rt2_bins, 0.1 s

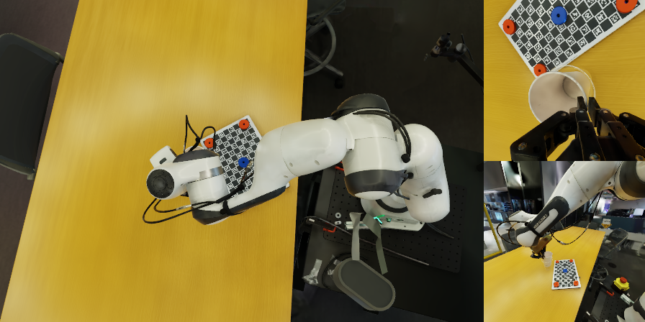R 613 126 155, -1 -36 -93, -13 92 -36, 7. Camera 370 421 1404, 8 -29 -95, -96 -29 0

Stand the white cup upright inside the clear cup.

0 128 128 125 128 128 128 234
